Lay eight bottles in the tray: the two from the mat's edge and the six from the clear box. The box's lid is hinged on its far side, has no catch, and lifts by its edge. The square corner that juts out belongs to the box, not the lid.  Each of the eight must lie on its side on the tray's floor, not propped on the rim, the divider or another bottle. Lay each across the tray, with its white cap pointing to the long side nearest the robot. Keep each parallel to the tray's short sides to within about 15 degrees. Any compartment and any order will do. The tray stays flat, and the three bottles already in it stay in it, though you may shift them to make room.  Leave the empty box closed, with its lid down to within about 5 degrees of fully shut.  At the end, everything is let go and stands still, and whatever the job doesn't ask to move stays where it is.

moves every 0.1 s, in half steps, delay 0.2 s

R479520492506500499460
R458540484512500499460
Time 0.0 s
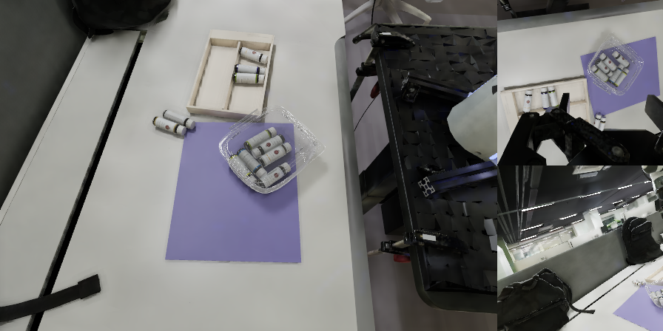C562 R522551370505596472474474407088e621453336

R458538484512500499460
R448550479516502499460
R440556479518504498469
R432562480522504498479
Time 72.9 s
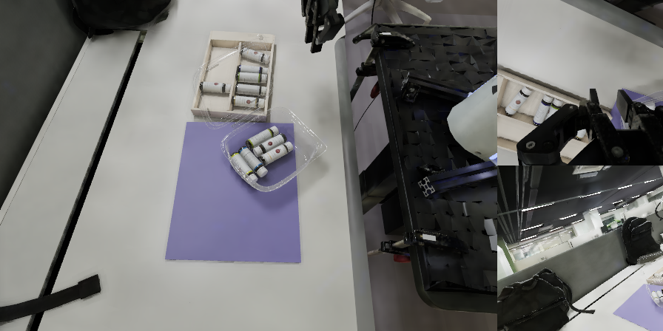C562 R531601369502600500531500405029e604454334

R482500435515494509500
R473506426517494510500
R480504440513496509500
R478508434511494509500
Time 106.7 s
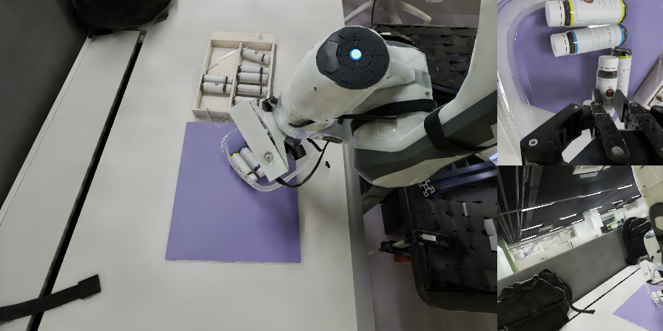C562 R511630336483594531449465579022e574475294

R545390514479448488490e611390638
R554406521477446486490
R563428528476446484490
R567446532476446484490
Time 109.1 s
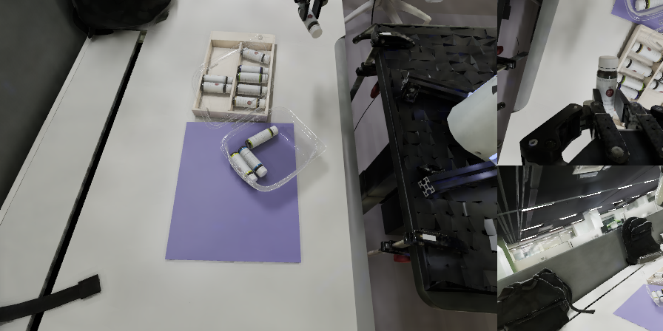C562 R527590381496600501406496466022e605454326

R417546538504448522490
R409552535502448522490
R426544527501462516490
R424548525499462516490
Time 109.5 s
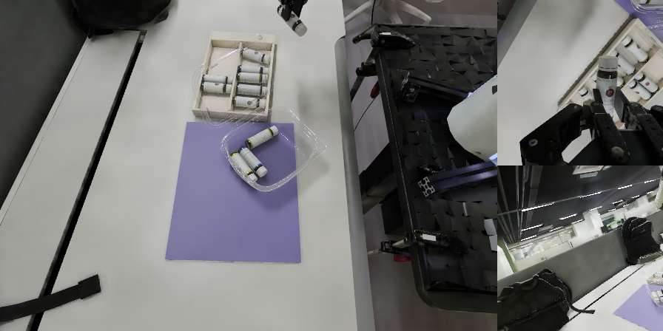C562 R517594385486599501419489442022e600454336

R418548526500460518490
R434540522501468516490
R426544523500466518490e470542613
R418548524500460518490e471554625
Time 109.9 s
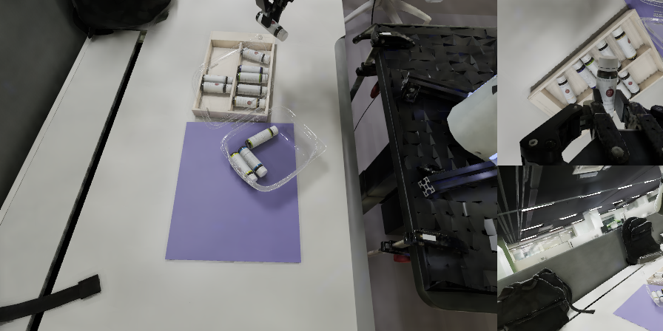C562 R507599387479598496433482428022e595458349

R431540518499468516490
R421544519498464518490
R413548518496460520490
R427540515497468516490
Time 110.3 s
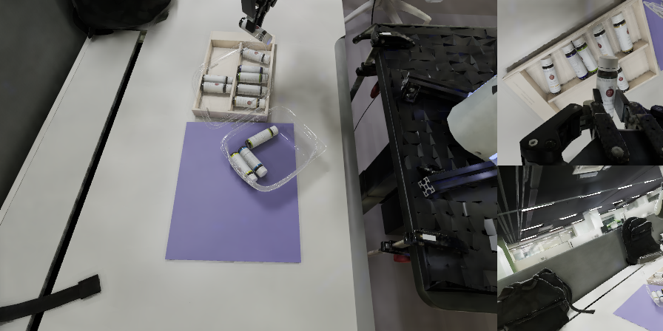C562 R498604389474596490450477417022e592464363

R421544515494464519490
R417548514494460519490
R433540510495468514490
R435544510493468513490
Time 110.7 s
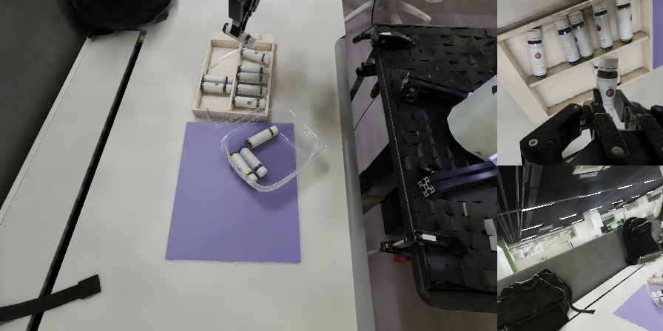C562 R489607391469594483465472410022e590470374

R440542508493468511490
R442540505493468511490
R452534504495474509490
R464538499495476507490
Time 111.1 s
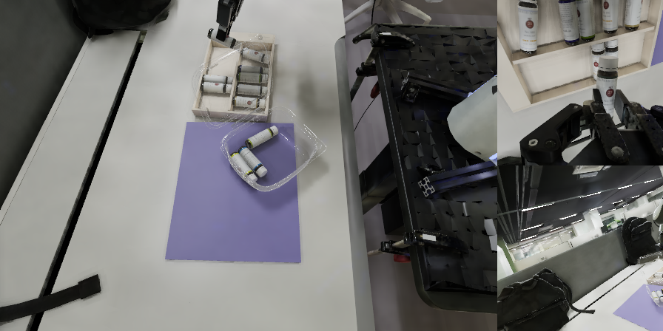C562 R480612393466591474482467407022e588480384

R474538496496478504490
R481538492496480504490
R485536491496482504490
R487534491498482504490
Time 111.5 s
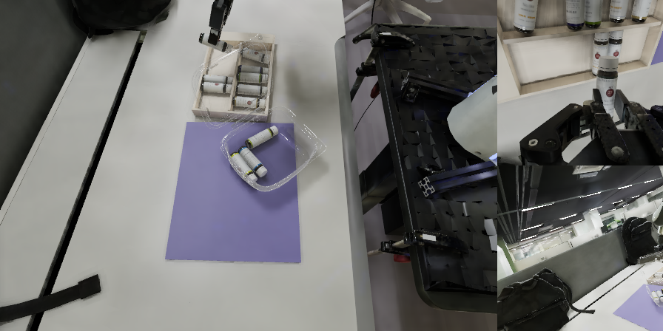C562 R477615393466589469491464407022e587485389

R489532493498484502490
R489532493498484502490
R491528493498486502490
R495524492500490500490
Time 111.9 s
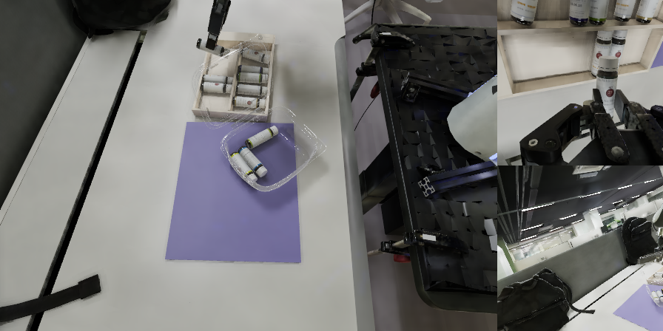C562 R475618392467588465498462407022e586490392

R497520494500494500490
R501518494
R502516496
R504516496
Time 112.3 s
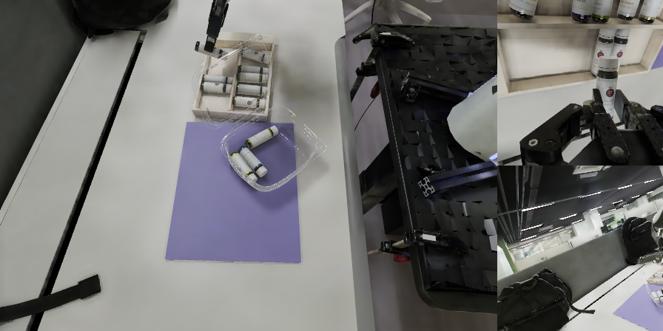C562 R474619392466587463501461408022e586492393

R502514496
R502510496
R500506498
hold
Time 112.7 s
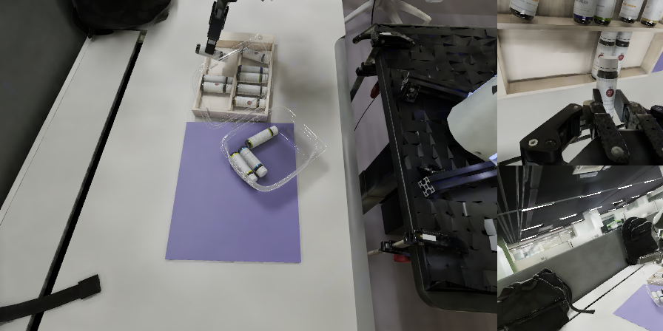C562 R474620391467587463504462408022e586493394

hold
hold
hold
hold
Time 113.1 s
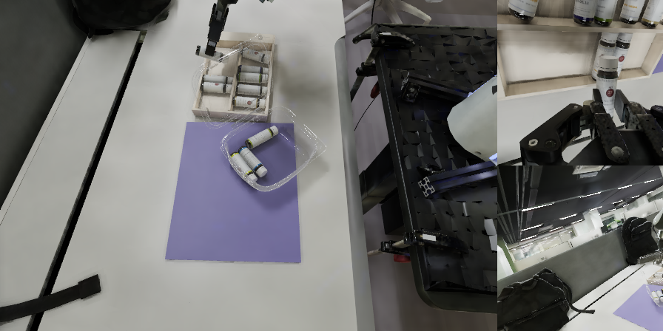C562 R474621391467587463503462408022e586494394

hold
R504518498
R506536497
R506550497
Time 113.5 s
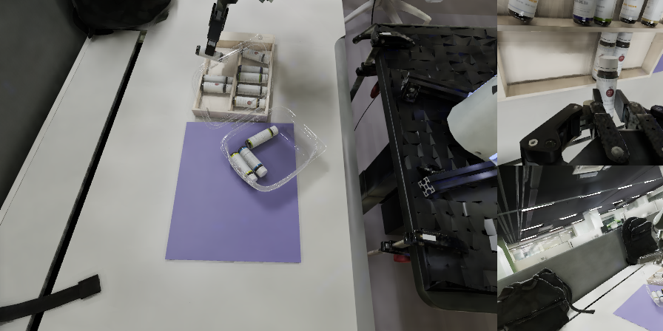C562 R474621391467587463502462408022e585494395

R502560498
R498552500
R494540503
R500524504
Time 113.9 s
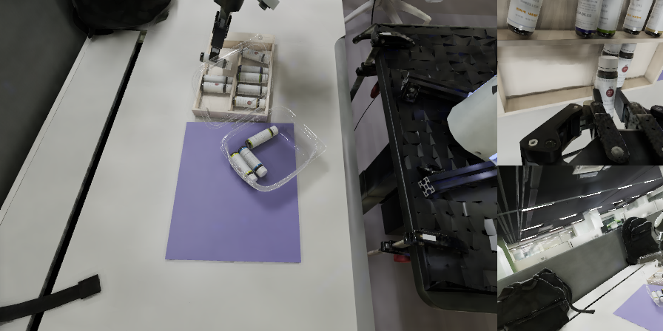C562 R476627390469587462502461408022e585496396

R507514507
R511508507504498500490
R513508505504498496490
R513510505503498486490
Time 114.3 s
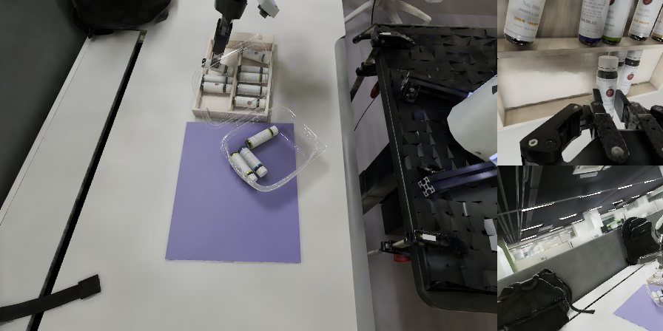C562 R477629390469587462501460408022e584498396

R510512503502498476490
R504514504501498466490
R499514506502498462490
R499508508503498470490
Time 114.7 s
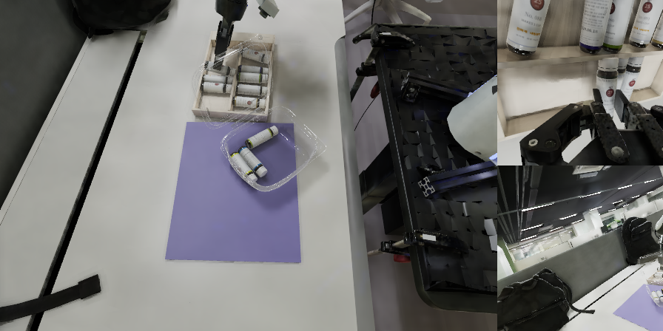C562 R478632389479589460498459409022e580499394

R499510508504498476490
R499512508502500480490
R501516510500500482490e475520494
R497520508500500482490e476528498
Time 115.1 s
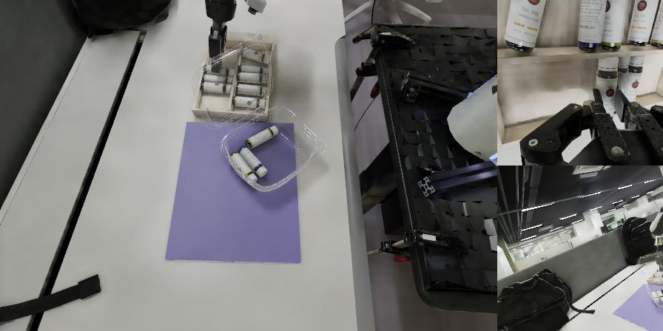C562 R478633390490591461493460409022e574500391

R495518507499500488490
R494516505499500492490
R494512503
R496508502
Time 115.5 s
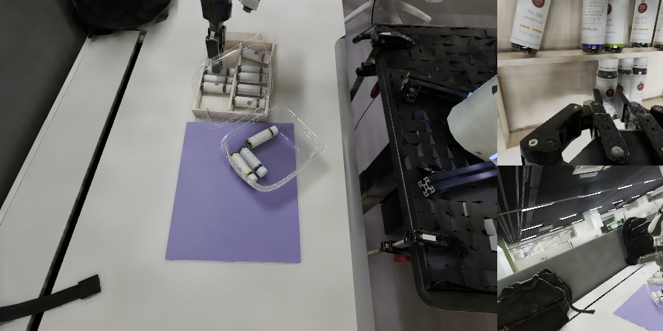C562 R477635390495592461491460409022e572502391

R498504500
hold
hold
hold
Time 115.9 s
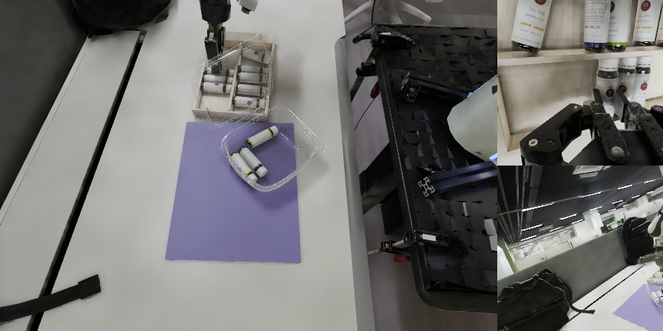C562 R477635390496592460490460409022e572503391

hold
hold
hold
hold
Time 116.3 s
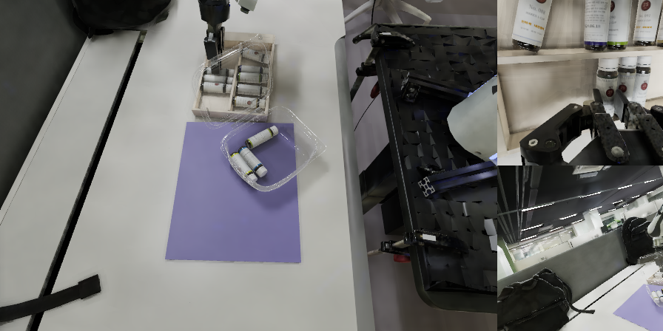C562 R477635391497592461490461409022e571503391

R500502500500500500514
R500502500500500500511
R500502500500500500511
hold
R496498500
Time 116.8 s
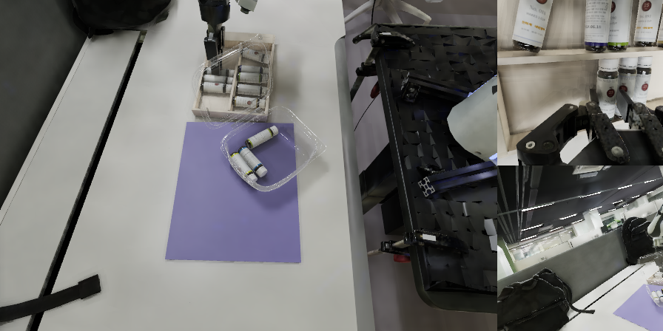C562 R477636391497592461490461408033e571503391

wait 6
R501472510
R502444522
R511404537504494502500
R524368546510488499500
R565358534518480498500
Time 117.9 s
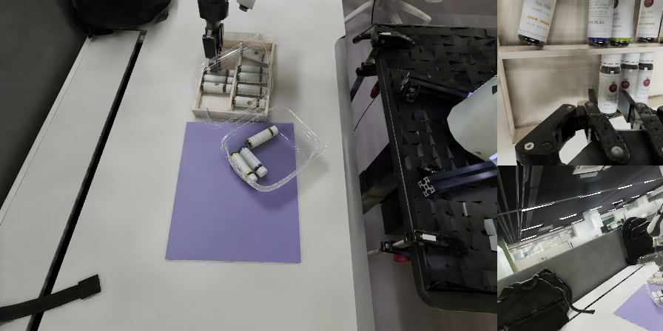C562 R476633393496592462490462408033e572501390

R604364517524474498500
R630398492524474498500e594362449
R646432476522476496500e594374447
R646456470522478496500
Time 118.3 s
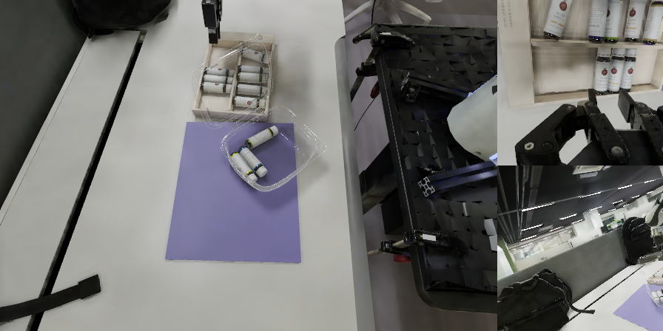C562 R483612398499595469498469405033e580487386

R616476477518482498500
R610480476518482500500
R608476476518482502500
R616472475520482504500
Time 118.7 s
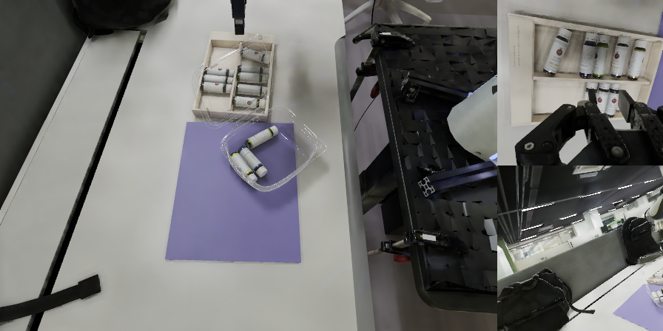C562 R497608394502597475503475403033e589475380

R601476483518484502500
R607474482518484502500
R608472478518484502500
R614470473518484504500
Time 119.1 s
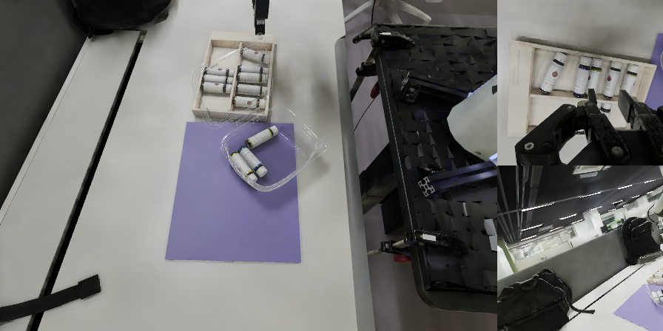C562 R507605392503598480509480402033e594468373

R601476481518486502500e542438390
R607478480520486502500e531440361
R610480476522484502500
R620482471522484502500
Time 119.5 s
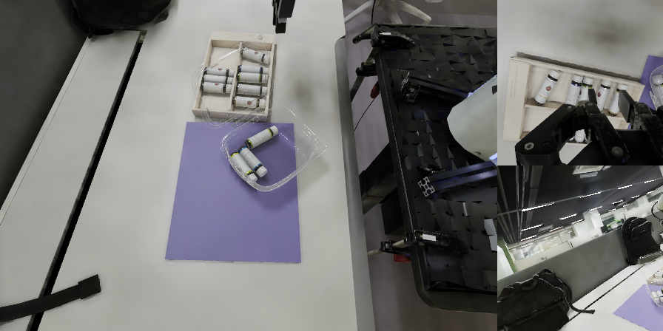C562 R517601388501599485515485402033e599460359

R611490486524486498500
R607496480536482495500
R595500467540480496500
R586500448542476500500
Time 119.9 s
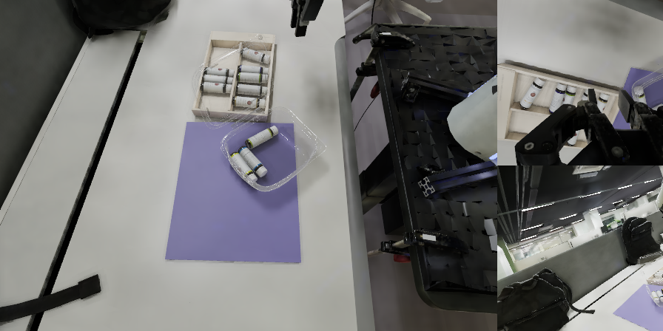C562 R527598381498599488520488403033e600455337

R561506442542478502500
R537510444543478504500
R517516446539480506500
R513516465529486505500e519522418
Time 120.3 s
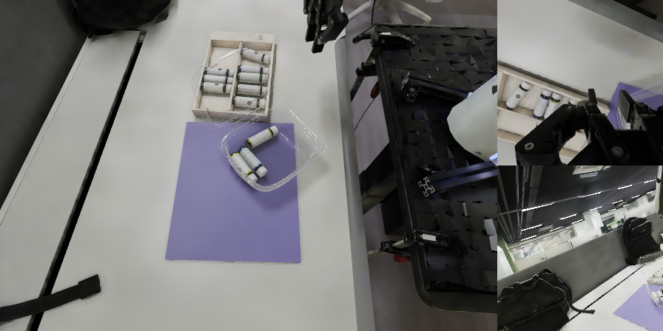C562 R532599368497600502531503405033e601456314

R501522464525490506500e503520442
R489526465523492506500
R478530456523492506500
R485526469518496504500
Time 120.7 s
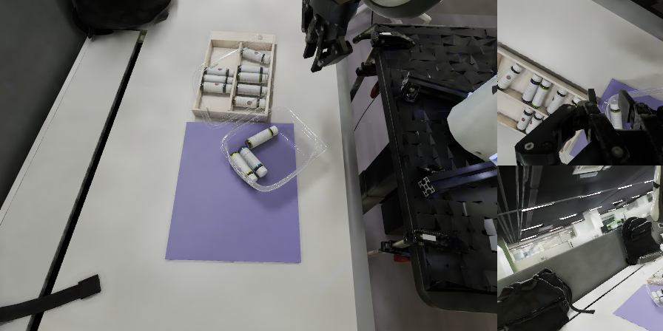C562 R528601358493599513539515409033e603459303

R481528468518496504500
R473526466519494506500
R462530457521492508500
R471524471517494506500
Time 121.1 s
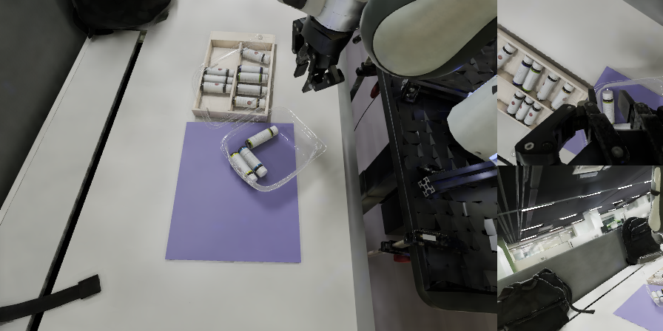C562 R522605347489597520543523413033e601461298

R471526473519494506500
R472526477519494506500e476542438
R472528478519494506500
R474526484519496506500
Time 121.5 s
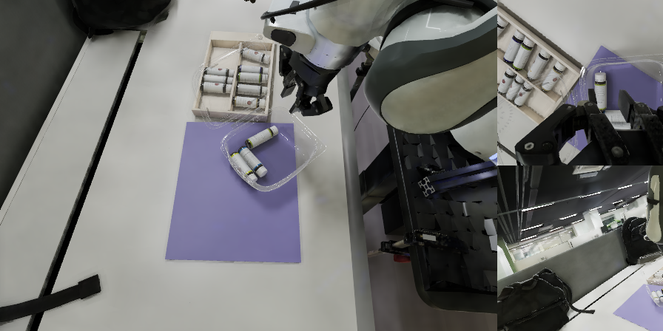C562 R517608339485596524546529416033e599464293

R486520501516498505500
R491524515516500505500
R494528525514500505500
R497532528512500503500
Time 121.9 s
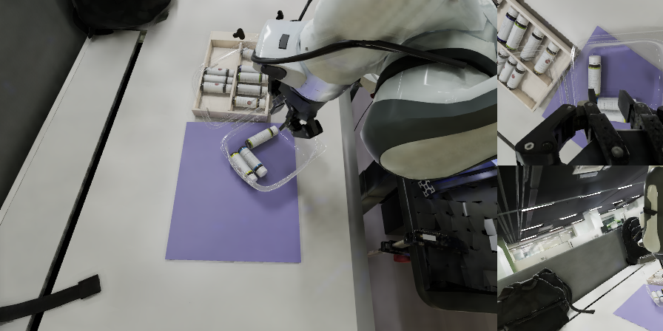C562 R513610332481594528548534419033e596469287

R499530530510500503500
R501528530510500503500
R501526528510500503500
R502526526510498503500
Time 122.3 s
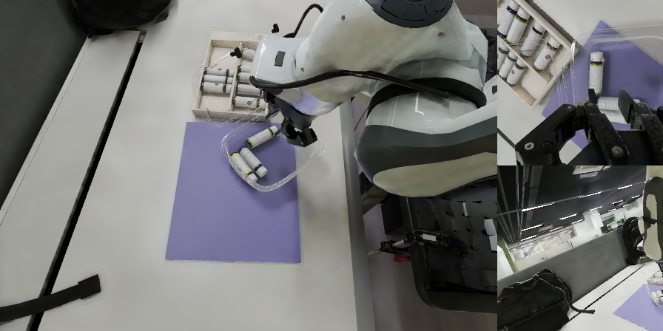C562 R511614332479593531549538421033e593472284

R502524526510498503500
R507520528508500501500
R509514529506500501500
R509510529506502501500
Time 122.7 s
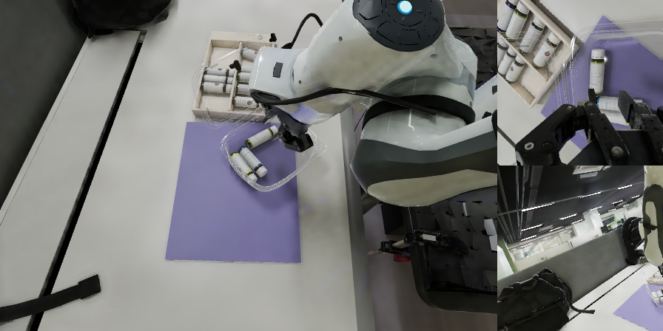C562 R509617332478592533549540423033e590474283

R511508529
R513506527
R513506527
R512506525
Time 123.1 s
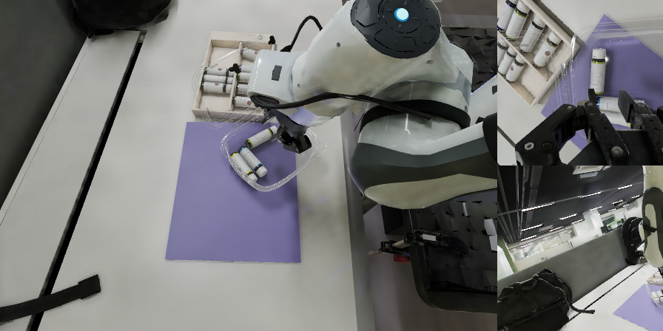C562 R509617333477591534549541423033e589475282

R512504519
R509502511
R506500503
hold
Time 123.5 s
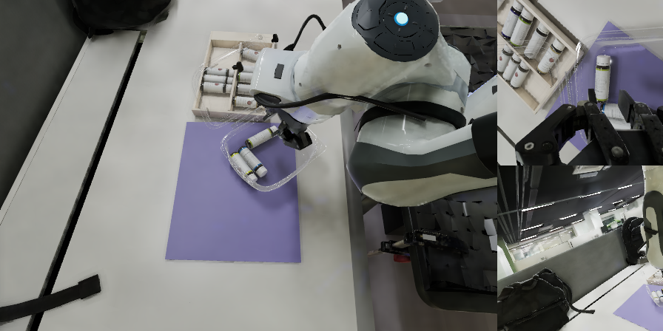C562 R510618336478591536548542423033e589475282

hold
hold
hold
hold
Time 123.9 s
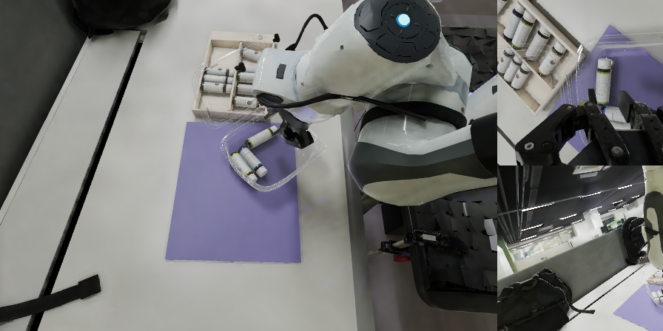C562 R511618336478590536548543424033e588476282

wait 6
R496522502502500502500
R493546511507502505500
R490564517509502505500
R486570525510504503500
R483568530510504501500
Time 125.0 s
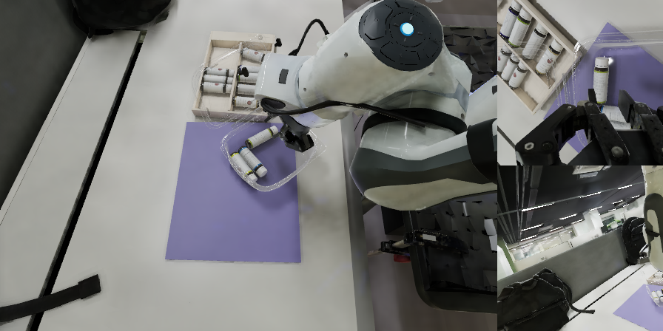C562 R511621335475590536548544424033e585477282

R482556526508504501500
R486550523506502501500
R488546519
R492544517
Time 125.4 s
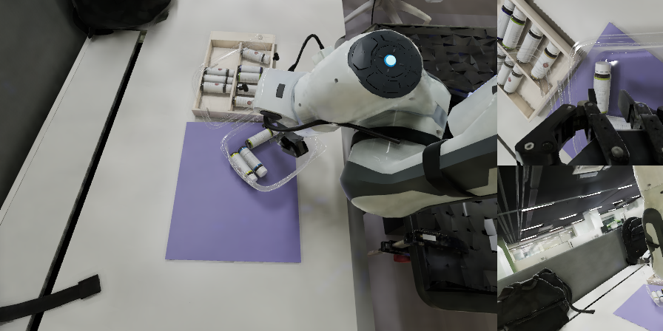C562 R509627337474589539547546425033e577482283

R492542517
R493538515
R493536515
R495538514
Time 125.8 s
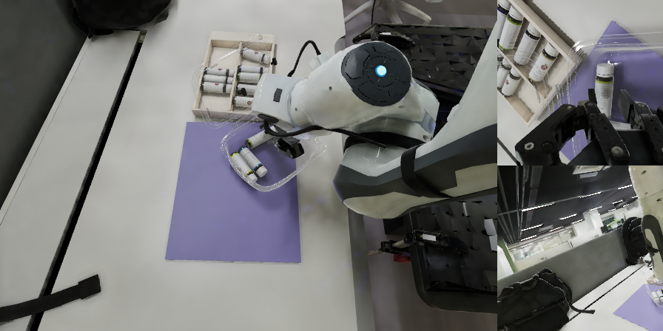C562 R508631339474588539546547424033e572484285

R495540514
R497536512
R497532510
R499526508
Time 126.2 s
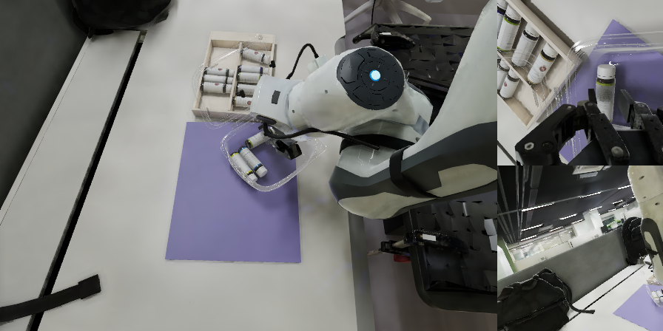C562 R508632339474588539545547424033e570486285

R499524508
R501524508
R501524508
R501522508
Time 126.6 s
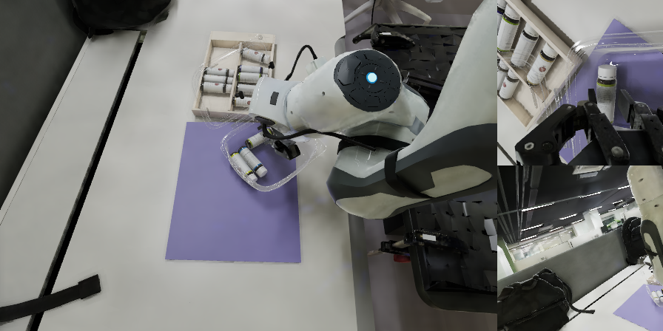C562 R507633340474588539545547424033e569487285

R501516506
R500510502
hold
hold
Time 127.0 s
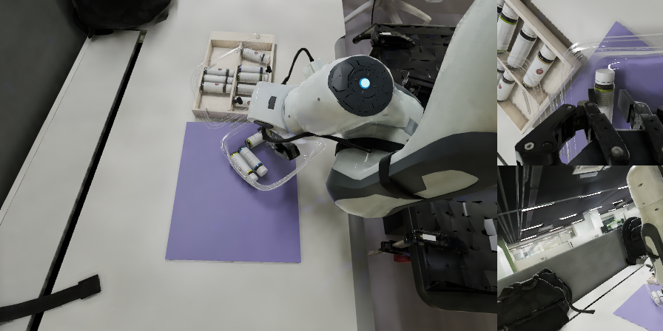C562 R508636341475588540547548426033e567489285

hold
hold
R500498498500502500468
R500498498500500500468
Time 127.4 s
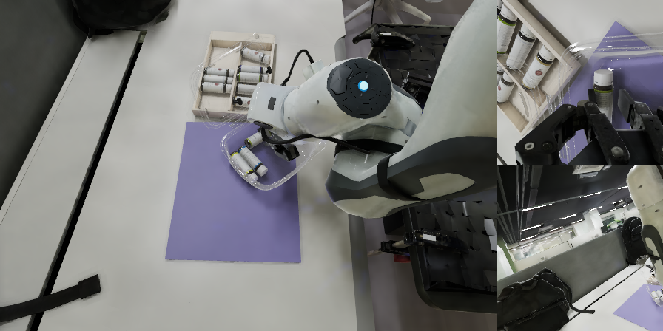C562 R508636341475588540546548425031e567489285

R502498498500500498471
R504500498500500498477
R504500498500500498477
R504500498500500498478
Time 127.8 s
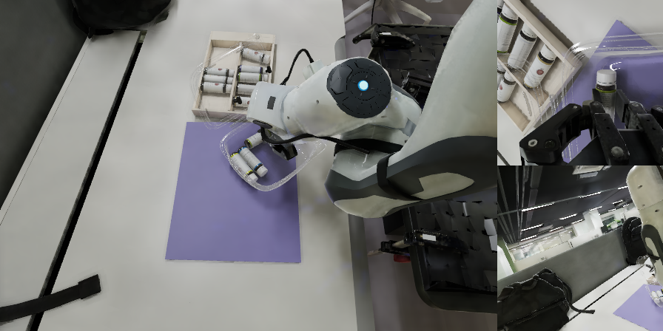C562 R507636341474588540546548425023e567489285

R504500500
R504500500
R504500502
R504500502
R512476501
R522452500
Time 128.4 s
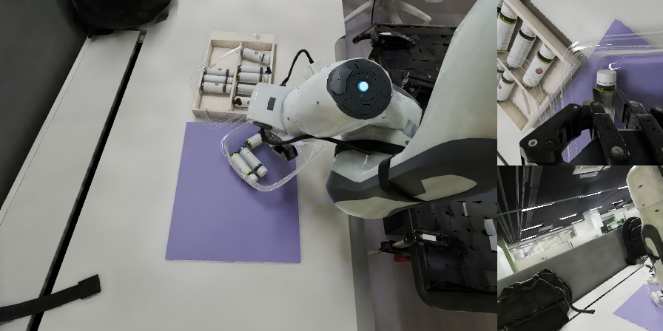C562 R507636340475588540546548425023e568489284

R525412490
R526380476496504500490
R539360486481510494490
R555356503469516489490
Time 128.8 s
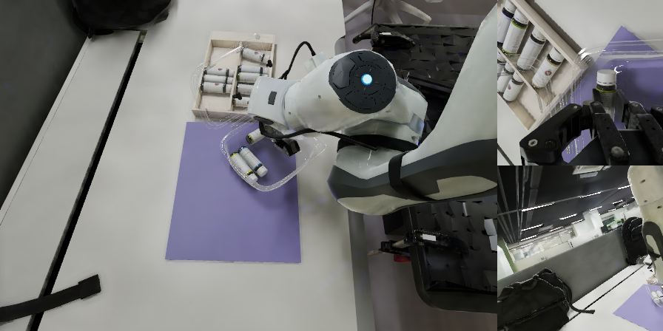C562 R508628342476587543546549426023e577485281

R571394534465518487490
R582434557464516485490
R584468567466512485490
R565488548473506488490
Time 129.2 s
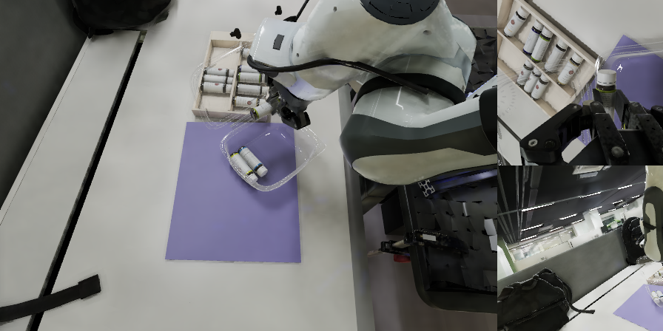C562 R514609345483592537540540418023e594473282

R554492545475504492490
R550492546477504494490
R553490555477504494490
R540492546482502496490
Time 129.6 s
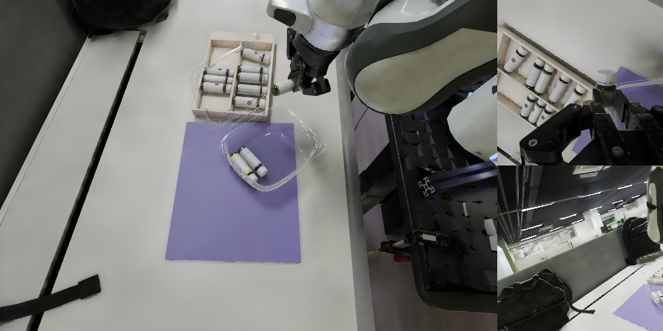C562 R524607355491596527535528411023e596465293

R539492551480502496490
R537492557478504496490
R540488569478506496490
R529492558482504498490
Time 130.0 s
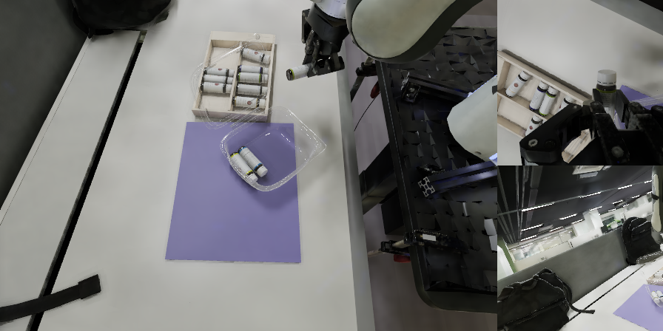C562 R532605364496598518531519407023e597461301

R514494567478506500490
R501498578474508498490
R490496587472510501490e465482620
R456500586469512509490e471482663
